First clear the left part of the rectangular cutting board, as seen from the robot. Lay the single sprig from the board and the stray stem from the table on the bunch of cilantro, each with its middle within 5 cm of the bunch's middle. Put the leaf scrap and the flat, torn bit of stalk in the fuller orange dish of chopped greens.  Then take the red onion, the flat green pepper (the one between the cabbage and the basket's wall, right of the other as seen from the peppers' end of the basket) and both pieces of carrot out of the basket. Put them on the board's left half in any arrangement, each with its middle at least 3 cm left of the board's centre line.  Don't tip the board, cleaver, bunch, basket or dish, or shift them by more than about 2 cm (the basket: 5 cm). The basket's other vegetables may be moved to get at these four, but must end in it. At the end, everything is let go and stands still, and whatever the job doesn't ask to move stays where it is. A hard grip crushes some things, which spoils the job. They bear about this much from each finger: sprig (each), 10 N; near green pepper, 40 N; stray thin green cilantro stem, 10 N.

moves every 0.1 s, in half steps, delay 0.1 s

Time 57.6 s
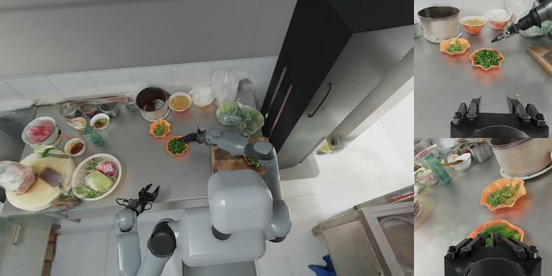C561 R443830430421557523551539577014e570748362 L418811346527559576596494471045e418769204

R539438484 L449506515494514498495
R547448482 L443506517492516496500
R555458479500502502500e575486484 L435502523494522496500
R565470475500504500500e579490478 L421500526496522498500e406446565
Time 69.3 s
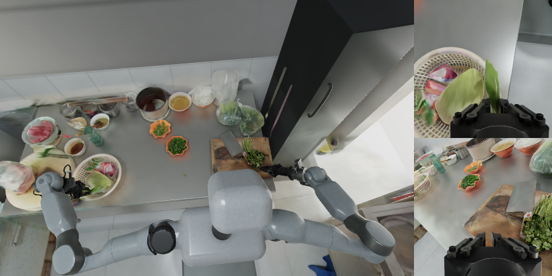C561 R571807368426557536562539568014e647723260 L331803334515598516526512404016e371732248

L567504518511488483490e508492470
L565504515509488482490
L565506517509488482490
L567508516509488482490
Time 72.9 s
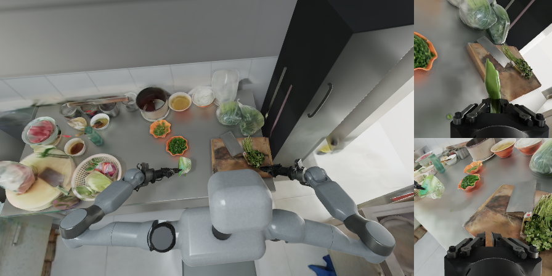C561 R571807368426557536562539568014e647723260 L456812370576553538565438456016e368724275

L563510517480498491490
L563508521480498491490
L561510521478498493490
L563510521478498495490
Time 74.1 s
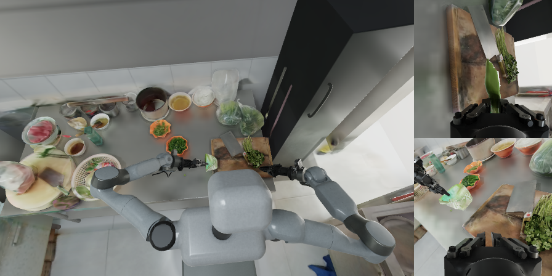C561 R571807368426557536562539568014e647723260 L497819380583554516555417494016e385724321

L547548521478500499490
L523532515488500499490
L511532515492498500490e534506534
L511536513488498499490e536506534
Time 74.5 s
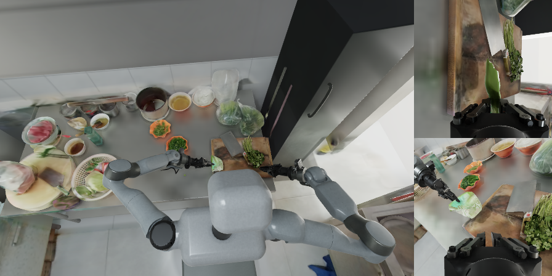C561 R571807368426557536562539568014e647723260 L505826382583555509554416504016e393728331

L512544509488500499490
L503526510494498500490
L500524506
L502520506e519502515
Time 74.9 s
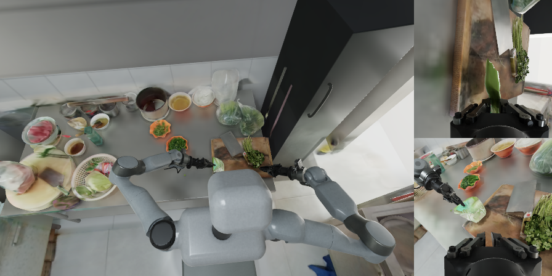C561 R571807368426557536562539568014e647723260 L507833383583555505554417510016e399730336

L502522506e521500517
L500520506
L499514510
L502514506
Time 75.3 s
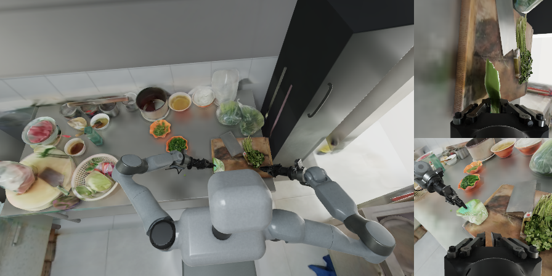C561 R571807368426557536562539568014e647723260 L507836383583555505554417510016e401731338

L500514504
L500516504
L498516504e515498513
L498512504e515494511
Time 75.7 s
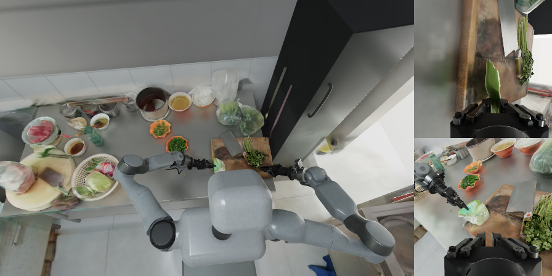C561 R571807368426557536562539568014e647723260 L508838383584554506553416510015e402732338

L496508504
L496504504
L496504504
L496504504
L498502504
L498502504
hold
L498502502500500500528
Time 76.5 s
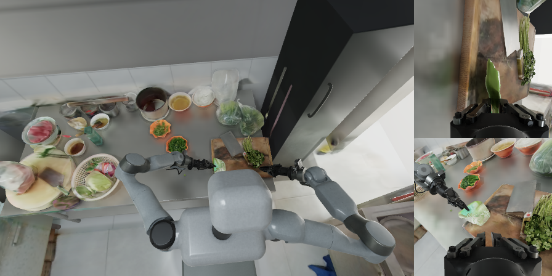C561 R571807368426557536562539568014e647723260 L508839383584555506554416510015e404732340

L500500500500500500529
L502498498500500500523
L504498498500500498506
L504496498
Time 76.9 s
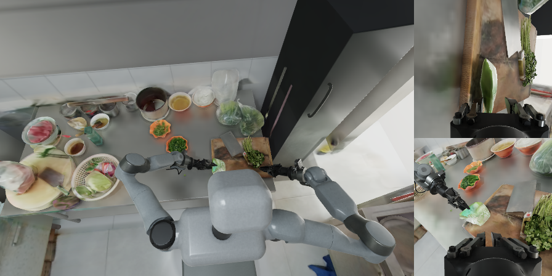C561 R571807368426557536562539568014e647723260 L507840384583555506554417510042e404732340

hold
hold
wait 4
L476486499
L454470496
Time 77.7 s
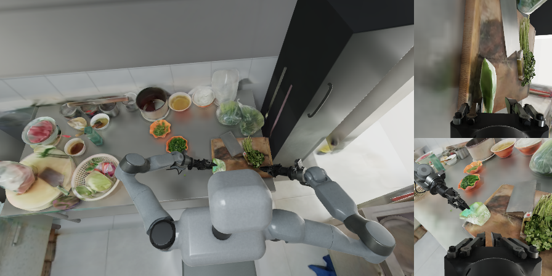C561 R571807368426557536562539568014e647723260 L507839383584554506554416510042e403731339

L432452498500500504500
L426440496502502506500
L420428500503502510539
L418424498503500514539
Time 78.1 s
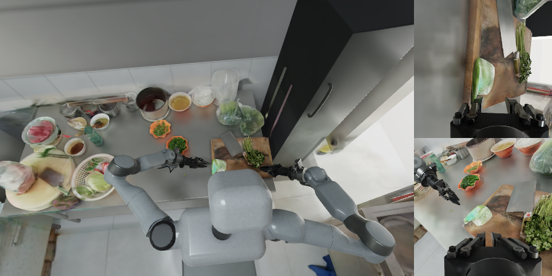C561 R571807368426557536562539568014e647723260 L494829383582557506556418509047e395722332

L428438500503502512529
L434456497503502510510e486440471
L434476497503502512500e493446478
L430482498503502512500
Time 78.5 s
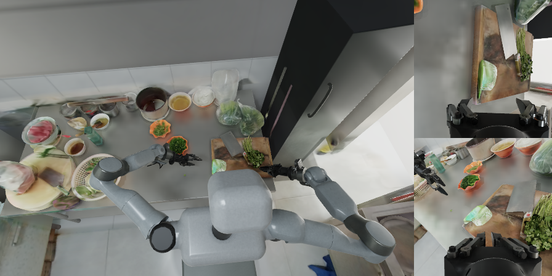C561 R571807368426557536562539568014e647723260 L479818383577563507563423507081e389710324

L430488498501500510500
L428492500501500510500e499462484
L428496502503500512500e508456492
L424500504503500514500
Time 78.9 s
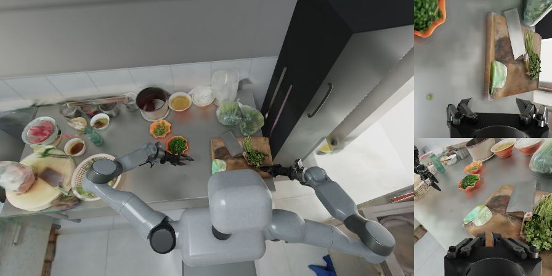C561 R571807368426557536562539568014e647723260 L466815382573568507568427505081e387703319

L424502502503500512500
L426500504503500512500e506468492
L426500504503500512500e516462501
L424500504503502514500
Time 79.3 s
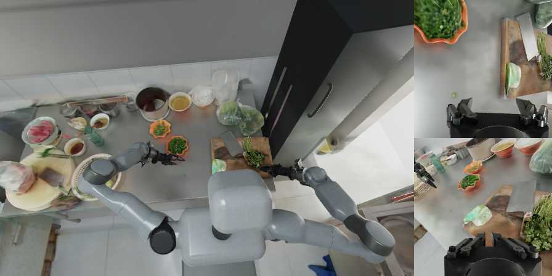C561 R571807368426557536562539568014e647723260 L452815382567574508574433503081e387698317

L422502502503502514500
L426500502503500514500e512472499
L426500502503500514500e520468505
L424500502501502514500
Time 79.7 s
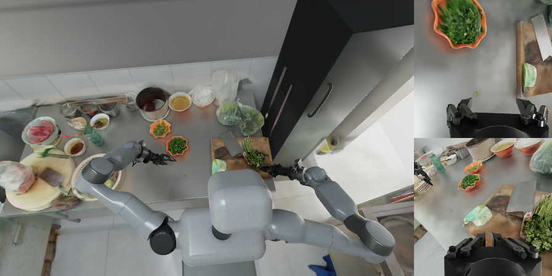C561 R571807368426557536562539568014e647723260 L439816382561579508579439500081e388693316

L422500504501500514500
L424498504503500514500e518478507
L424498502503502512500e523474513
L422500502503502514500
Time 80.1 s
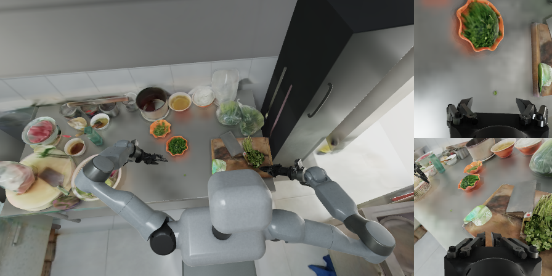C561 R571807368426557536562539568014e647723260 L423816382553584509585447498081e391688316

L420502504503500514500
L426498504503502514500e519484513
L424498504503502514500e527482519
L422498502501502516500
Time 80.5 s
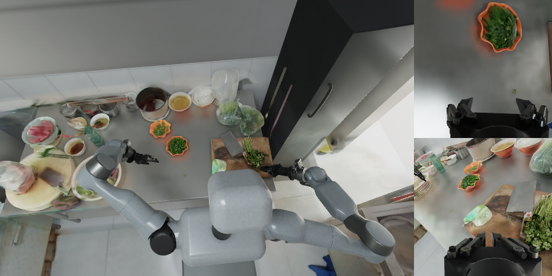C561 R571807368426557536562539568014e647723260 L409816382545589510589455495081e394686318

L420500500501500514500
L424498502503500514500
L424498502503502514500e521496519
L424498502503502512500e525496525
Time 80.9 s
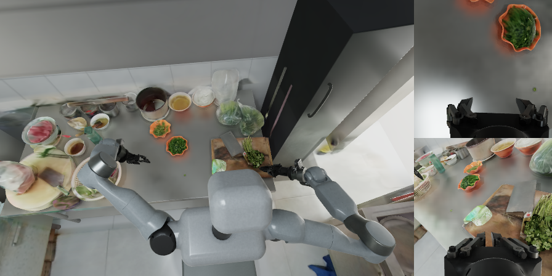C561 R571807368426557536562539568014e647723260 L396816382538592510593462494081e395685319

L422500502501502514500
L420502498501500514500
L424500502501502514500
L424500500501502512500e503512512
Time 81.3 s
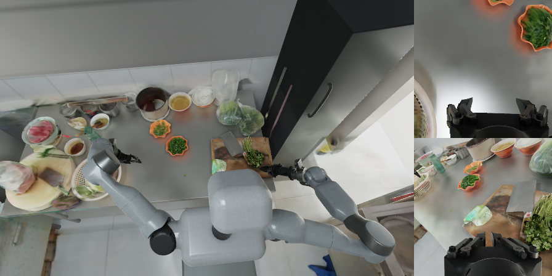C561 R571807368426557536562539568014e647723260 L380816382529595511596472492081e398686322

L424500502501502512500e505514514
L422500500501502514500
L424500502501502514500
L424500500501500512500
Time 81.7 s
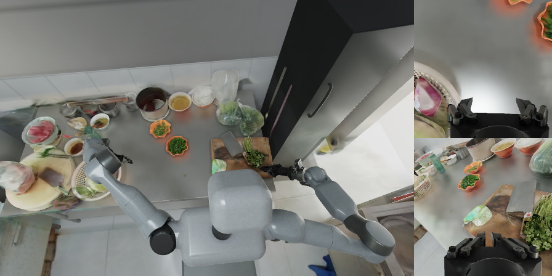C561 R571807368426557536562539568014e647723260 L366816382521597512597480490081e397689324

L422502500501502512500
L422502500501502512500
L424506500501502512500
L424508500501502512500
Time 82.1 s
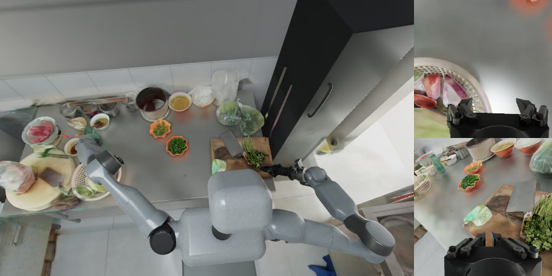C561 R571807368426557536562539568014e647723260 L352817382514598512598487488081e395693325

L452504499502500506500
L458506500502500506500
L456510502502502506500
L456514500500502506500
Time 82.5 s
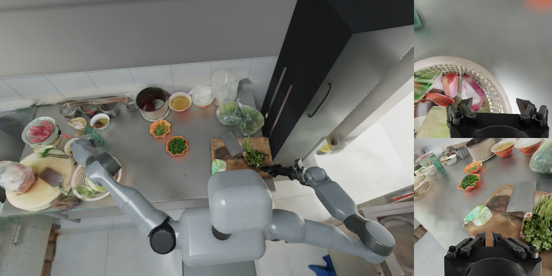C561 R571807368426557536562539568014e647723260 L342818381510599513599492488081e393699325

L472508503
L480508505
L482512503502500504500
L480514499
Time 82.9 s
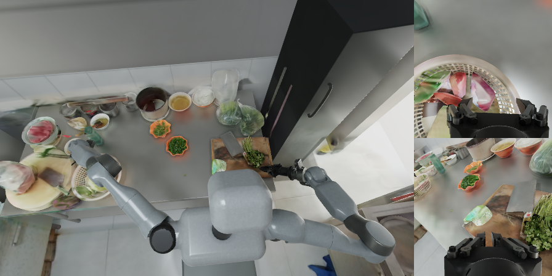C561 R571807368426557536562539568014e647723260 L337820382508599513599494487081e392703326

L488512501
L488510501
L488506503
L488506503
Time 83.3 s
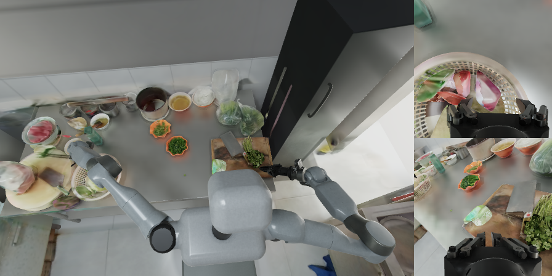C561 R571807368426557536562539568014e647723260 L334823381507599513599495487081e391706326

L490508503500500502500e506512508
L492506502e506510508
L494502500
L496500502
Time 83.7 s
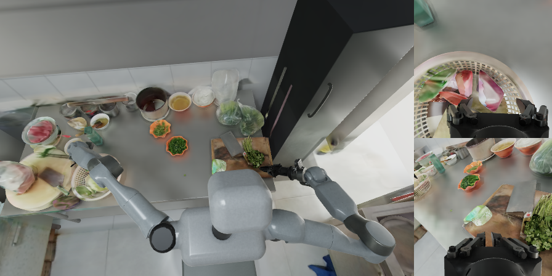C561 R571807368426557536562539568014e647723260 L332824381506599513599496487081e391709327

hold
hold
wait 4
L496516502
L492532504
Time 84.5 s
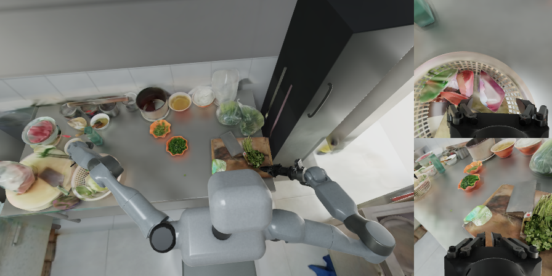C561 R571807368426557536562539568014e647723260 L332825382506599513599496487081e391711327

L494550500
L494554500502500502500
L496556500
L498550498
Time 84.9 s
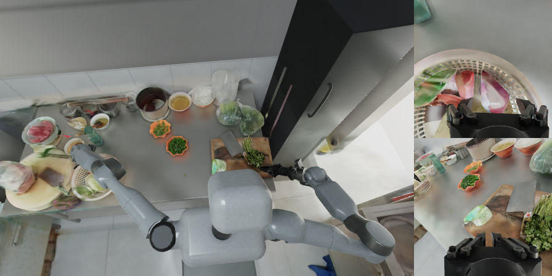C561 R571807368426557536562539568014e647723260 L331834382505599513599497487081e391718328

L496536498
L496528500
L498524502
L498524500
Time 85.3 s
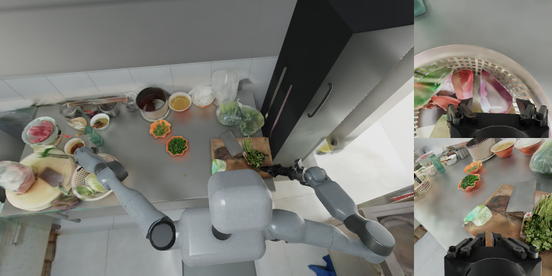C561 R571807368426557536562539568014e647723260 L331842382505599513599497487081e391725328

L498518500
L498510500
L498508500
L498510500
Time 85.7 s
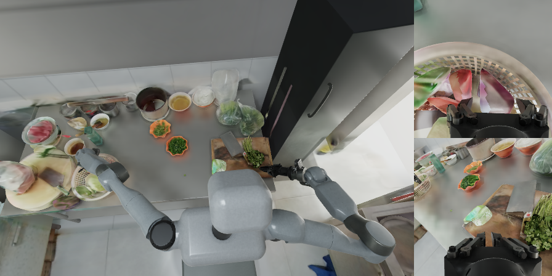C561 R571807368426557536562539568014e647723260 L331845382505599513599497487081e391729328

L498512500
L498512500
L498512500
L498506498500498500492
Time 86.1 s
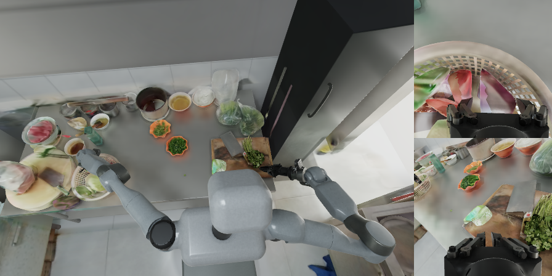C561 R571807368426557536562539568014e647723260 L331847382505599514599497486081e391732328

L498502498500498500492
L498500498500498500484
L498500500500500500484
L498498500500500500484
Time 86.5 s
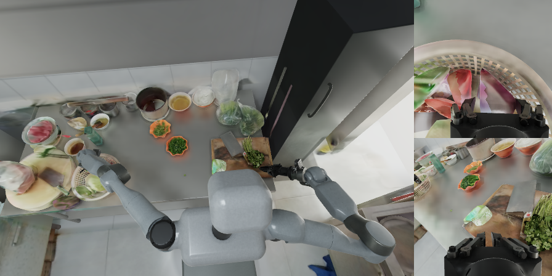C561 R571807368426557536562539568014e647723260 L331848382505599513599497487068e391732328

L498500498500500500484
L498500498500498500484
L498500498500500500492
L500500500500500500492
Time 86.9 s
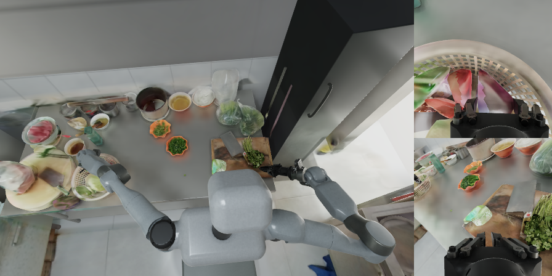C561 R571807368426557536562539568014e647723260 L331848382505599514599497487063e391732327

L500500500500500500492
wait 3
L500482500
L500464500
L500440504
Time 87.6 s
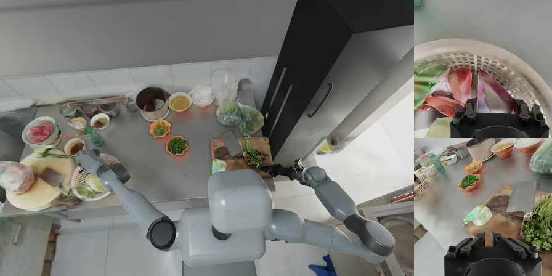C561 R571807368426557536562539568014e647723260 L331846381505599513599497487063e391730327

L500428502
L500412502
L502400504
L520394509
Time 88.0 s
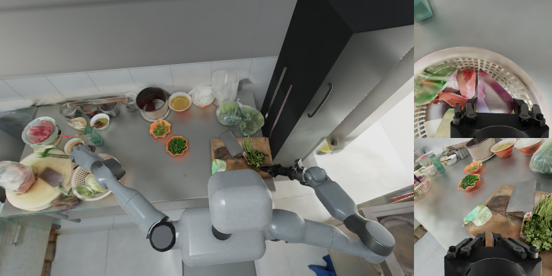C561 R571807368426557536562539568014e647723260 L330831381505599513599497487063e391715327

L535394512
L555426513502506498490e517408483
L563458513502510500490e517426485
L577484514502516498490
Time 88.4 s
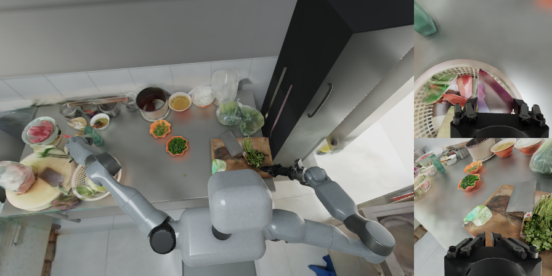C561 R571807368426557536562539568014e647723260 L337814383504599514599498485063e394697325

L581488518504522498490
L577494516506526498490
L575498514506526500490
L575500516506526500490
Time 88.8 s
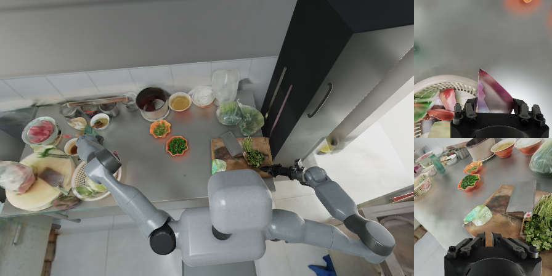C561 R571807368426557536562539568014e647723260 L351812386507598516595499470063e398688324

L579502516506526500490e511472491
L577502516506526500490e507474488
L579502518506528498490
L577502518506528500490
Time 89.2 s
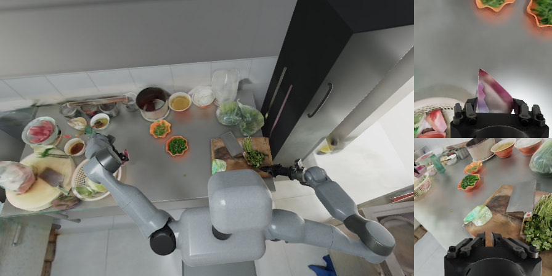C561 R571807368426557536562539568014e647723260 L366813389509598519588501452063e401682323

L575502518508528502490
L577502516508530502490
L577502514508530500490e508484494
L575500516508530500490e506486492
